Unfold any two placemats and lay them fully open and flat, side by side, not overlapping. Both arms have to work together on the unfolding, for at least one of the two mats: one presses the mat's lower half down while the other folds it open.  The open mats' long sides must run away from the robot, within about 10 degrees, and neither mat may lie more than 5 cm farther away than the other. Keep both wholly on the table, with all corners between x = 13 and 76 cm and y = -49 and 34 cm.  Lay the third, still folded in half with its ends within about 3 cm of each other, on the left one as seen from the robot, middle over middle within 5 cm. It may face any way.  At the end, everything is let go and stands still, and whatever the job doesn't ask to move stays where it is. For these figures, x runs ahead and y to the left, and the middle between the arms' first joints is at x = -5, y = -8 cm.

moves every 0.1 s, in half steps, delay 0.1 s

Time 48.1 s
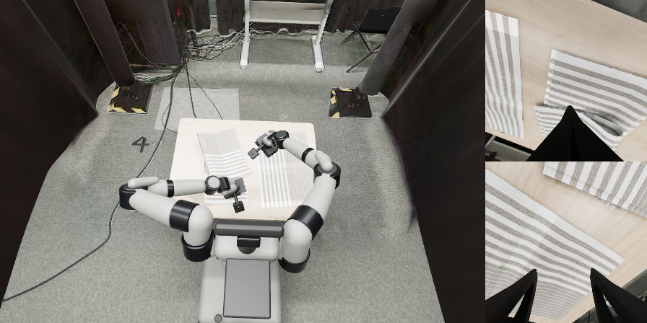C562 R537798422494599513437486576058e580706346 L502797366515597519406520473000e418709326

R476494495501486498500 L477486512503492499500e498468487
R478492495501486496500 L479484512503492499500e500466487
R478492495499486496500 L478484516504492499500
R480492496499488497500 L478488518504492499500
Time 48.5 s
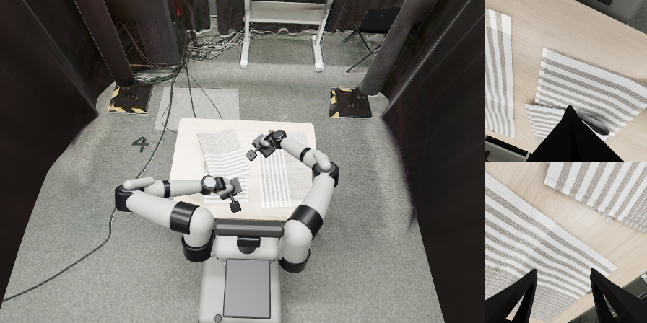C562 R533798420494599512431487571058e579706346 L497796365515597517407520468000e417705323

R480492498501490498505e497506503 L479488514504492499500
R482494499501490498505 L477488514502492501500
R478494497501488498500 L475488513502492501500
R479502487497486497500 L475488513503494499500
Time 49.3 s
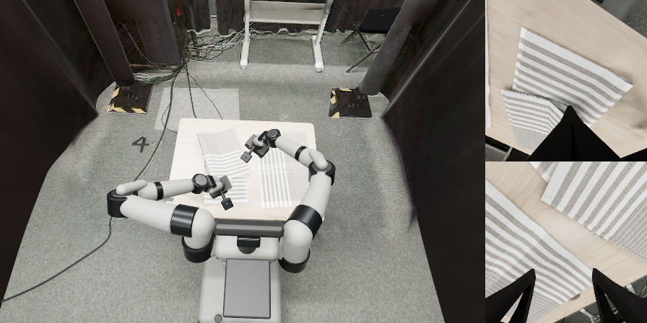C562 R525796419494599511422488561062e576707348 L486796366512598516412518457000e415699317

R483498495499488497505 L479490514504494499500
R479498494499488497505 L477490514502494501500
R477498493498488499500 L473490513502492501500
R477498493499488497500 L473488513502492501500
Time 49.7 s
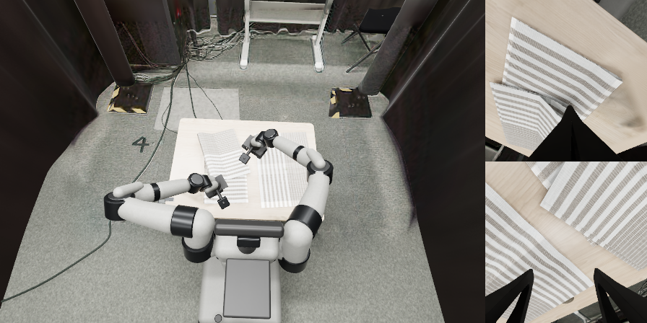C562 R522796418494599510418490556066e574707348 L481796367511598516414517452000e414698314

R480498496501488498500 L474488515502492501500
R479498494501486498500 L474488517502492501500
R478498495499488497500 L474486517504492499500
R482498497499490497500 L480486517504494499500
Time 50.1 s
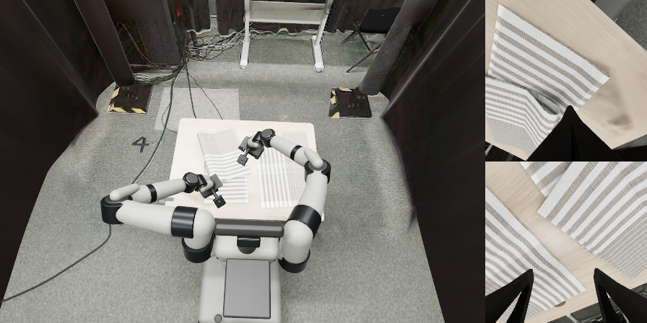C562 R519796417494599509414490550066e572707349 L474796367510599514417516446000e413696311

R480498496501490498505 L480488517504494501500
R481498494501488498505 L478488518504494501500
R479498494499486497500 L472486516504492501500
R479498494499486497500 L471486518504492501500
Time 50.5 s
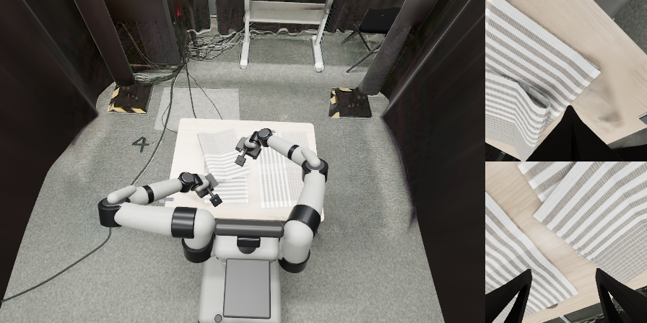C562 R515796416495599509411491544070e570708350 L469796367508599513420515442000e413695309

R479498494499488497500 L474486517502494501500
R479498494499488497500 L476486518503494499500
R478498495501488498500 L473486519504492501500
R483498495501490498500 L478488518504494501500
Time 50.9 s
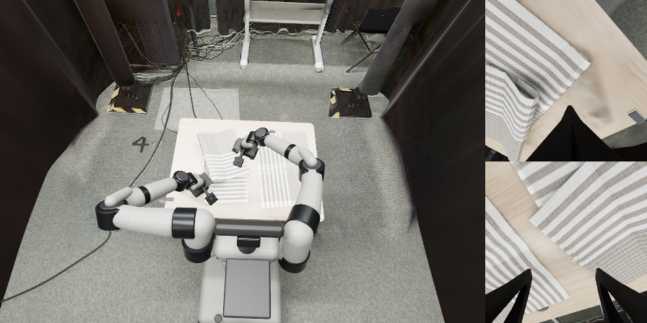C562 R511796415495600508408492538070e568709351 L463796368508599512423513437000e412694306

R483498495498490499505 L478488516504494501500
R482498497499488497505 L476488516504492501500
R480498496501488498500 L474486517504492501500
R477498493501488498500 L473486519504492501500
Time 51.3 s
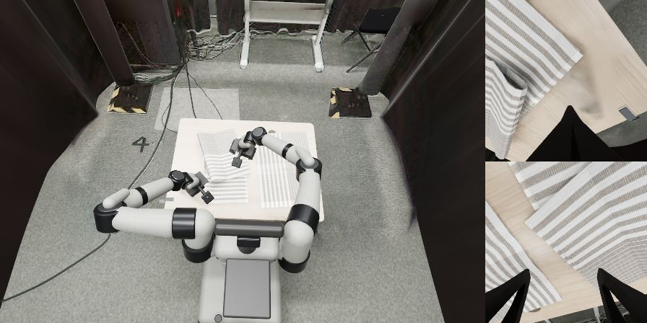C562 R508796414495600507406493532074e565709352 L458796368506599511427512433000e412693304

R477498493499488497500 L473486519502494501500
R479498494499488497500 L474488517502494501500
R479498494501486498500 L472488516504492501500
R483498495501488498500 L479490512504494501500
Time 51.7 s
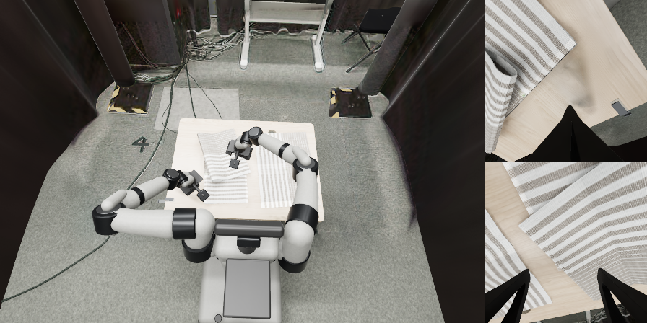C562 R504797413495600506403494525074e563710352 L452795369505599510431511429000e412692303

R482498497500490500500 L478488516504494501500
R480498496501490498500 L478488516502494501500
R479498494499488497500 L472488516502492501500
R477498493499486497500 L472490515502492501500
